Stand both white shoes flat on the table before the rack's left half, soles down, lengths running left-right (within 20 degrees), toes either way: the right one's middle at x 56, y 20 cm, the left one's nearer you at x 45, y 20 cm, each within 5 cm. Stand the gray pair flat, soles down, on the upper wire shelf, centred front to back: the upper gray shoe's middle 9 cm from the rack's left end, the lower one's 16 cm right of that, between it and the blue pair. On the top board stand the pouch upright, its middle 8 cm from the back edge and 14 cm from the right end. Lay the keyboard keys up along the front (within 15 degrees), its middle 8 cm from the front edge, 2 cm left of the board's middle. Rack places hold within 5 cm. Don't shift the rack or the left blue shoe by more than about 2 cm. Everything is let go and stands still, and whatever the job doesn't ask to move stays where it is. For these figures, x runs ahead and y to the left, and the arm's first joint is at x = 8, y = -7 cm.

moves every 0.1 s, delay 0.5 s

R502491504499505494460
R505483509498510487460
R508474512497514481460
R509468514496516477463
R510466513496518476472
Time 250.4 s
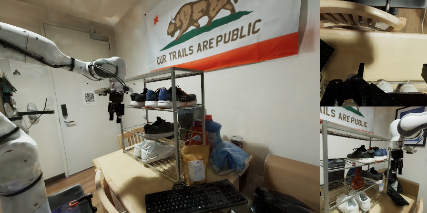C507 R435540425485598491430496571087e363466344

R512466512496519476481
R513467512497519476491
R514467512497518476500
R515466513498517476500
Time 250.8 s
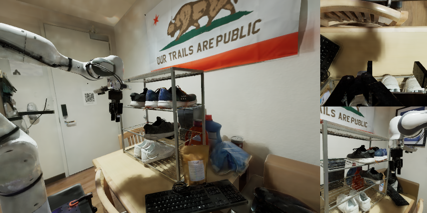C507 R435536428496599489438506578056e361466344

R515465513499516475500
R515465512502513474500
R516465512504510473500
R515467508507505473500
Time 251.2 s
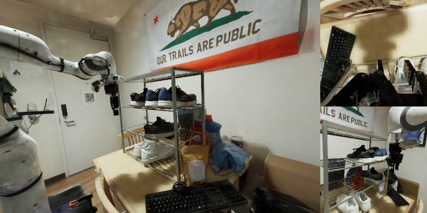C507 R437527432517597484455522587038e357467344

R514468505509502473500
R513473500511496474500
R511478496512493475500
R509482492512489477500
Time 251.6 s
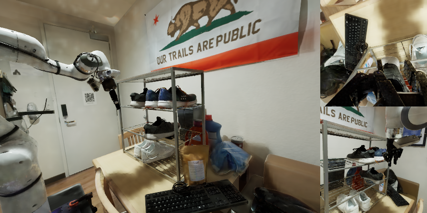C507 R440519436538591481473530591038e354468345

R508485490513487479500
R509485490514485481500
R509485492515483483500
R511484496516481486500
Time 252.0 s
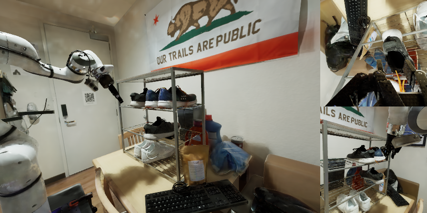C507 R444510440559580491478527594038e347471341

R512483500517480489500
R515481506518480494500
R518479512519481498500
R521478518519481503500
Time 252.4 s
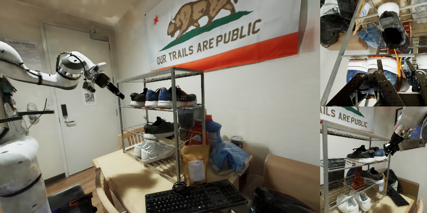C507 R448505440573567510471518594038e339476331

R522477523519482507500
R523478528518482510500
R523477531517483511500
R518482526511487508500
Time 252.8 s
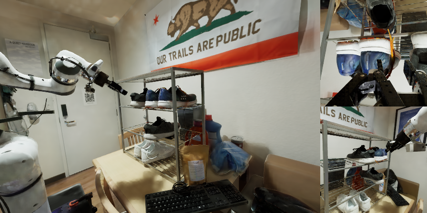C507 R453499441575556536455502589038e339480322

R512487519506492504500
R506492513502495501500
R503493509
R503494506
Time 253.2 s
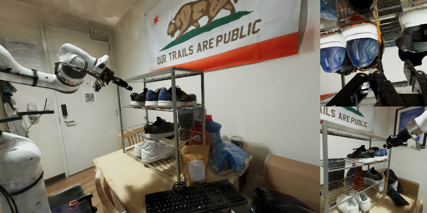C507 R459493445563552558442481579038e349479317

R503494505
R503495505
R503497504
R502499502
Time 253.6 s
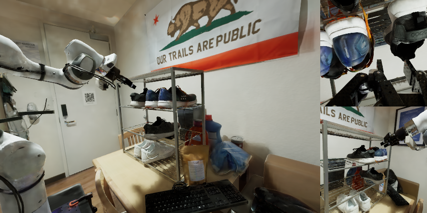C507 R461491449557552564439475575038e357477315

hold
hold
hold
hold
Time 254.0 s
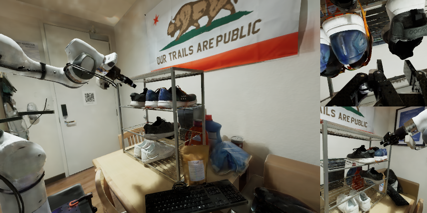C507 R462489450556551565437475574038e358476316

R500504512500501500500
R501508525501502500500
R507514535
R513520539500503501500
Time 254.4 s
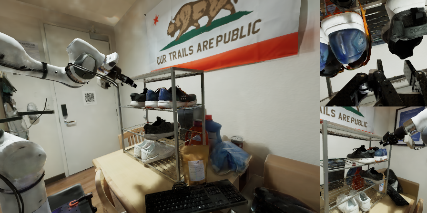C507 R462489450556551565437475574038e359475317

R522524537500504501500
R528525533500504501500
R529524528500504501500
R526521524500504501500
R523518520501504501500
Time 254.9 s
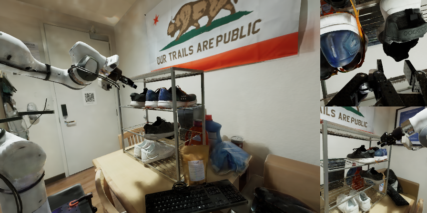C507 R462492458555551566436475573038e361473322

R520516518501503501500
R517515515501503500500
R515514514501503500500
R512510510501503501500
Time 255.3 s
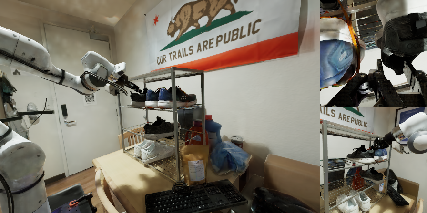C507 R468500466556551565437476573038e366468332

R509507507501503501500
R507504505
R506503504
R505502502501503500462
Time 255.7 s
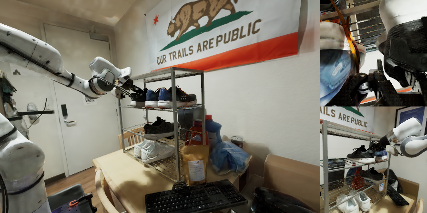C507 R473505471556551565437475574038e370466340

R504501501501502500462
R503501500501502500465
R502500499501502501474
R501500499501502501483
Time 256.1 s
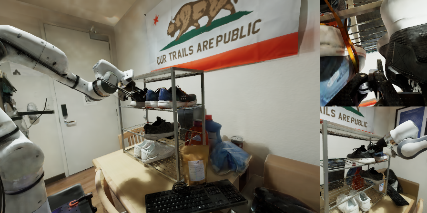C507 R475507474556551565437475574038e372465343

R501500499501502501490
R501499499501502501491
R501499499500502500491
hold
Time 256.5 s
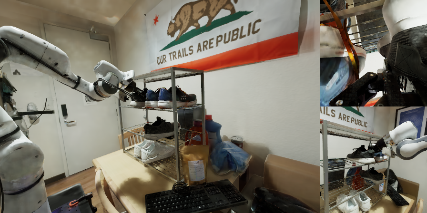C507 R476507474556551565437475574013e372465344

hold
hold
hold
R495488494
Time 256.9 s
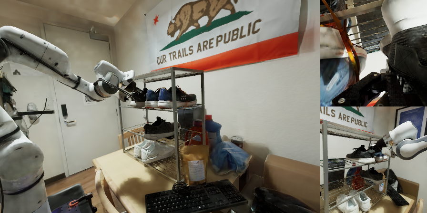C507 R476507474557551564438474575009e372465344

R490476489
R489477489
R489479490
R490486493
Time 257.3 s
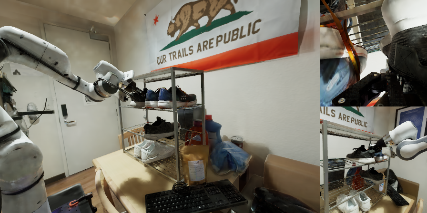C507 R476507474557551564439475575009e371465344

R491492496
R492495498
R492496498
R493496498
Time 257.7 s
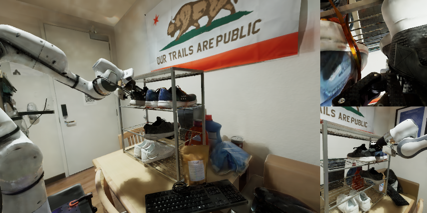C507 R475504472558551563440475576009e370465343

R494496498
R496498498
R498500498
R500502498
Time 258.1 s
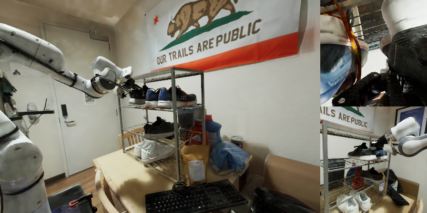C507 R475502472558551563440475576009e369466342

R501503499
R501502500
hold
hold
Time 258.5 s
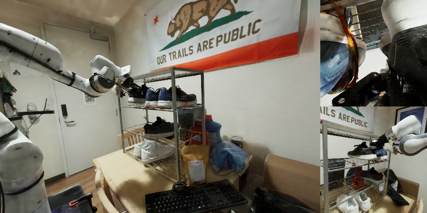C507 R473501471558551564439475575009e369466340

hold
hold
hold
hold
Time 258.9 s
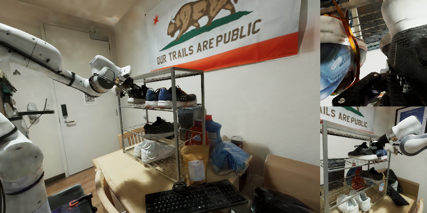C507 R473502471558552563439475575009e369466340

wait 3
R492497511
R483494522
R475492531501500499492
R472491536
R475492537501503500492
R479493536501504500492
R481495536500504500492
R482496535500505500492
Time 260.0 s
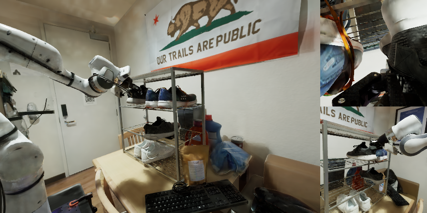C507 R468501475556551565437475574009e368466341

R483498536500505500492
R483500537499505500492
R484504538499505500492
R486507538499505500492
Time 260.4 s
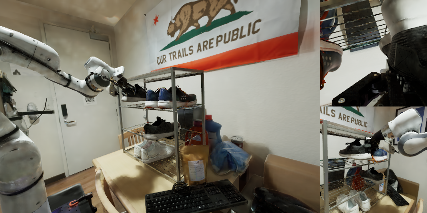C507 R457498486556549567436474573009e365465345

R495506528499505500492
R502508527499505500492
R508509525499505500492
R510510526500504500492
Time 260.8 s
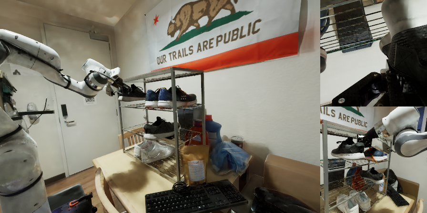C507 R448498496557549566437475573009e363465351

R510508521500504500492
R514507517500504500492
R516506513500504500492
R518506510500504500492
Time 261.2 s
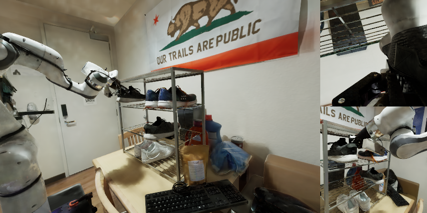C507 R443501504557550565437476574009e364465357

R517506509500504500492
R516506509501504500492
R515505509501503500492
R514504508501503500492
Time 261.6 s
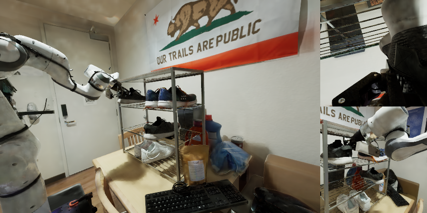C507 R444504509558550565437476574009e367465361

R513503506501503500492
R511503505501503500492
R510501504501503500522
R509500503501503500522
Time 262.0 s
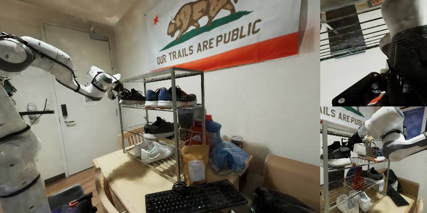C507 R446506511558550564438476575009e370465364

R508500502501503500521
R508503502500503500513
R507507501
R507508500
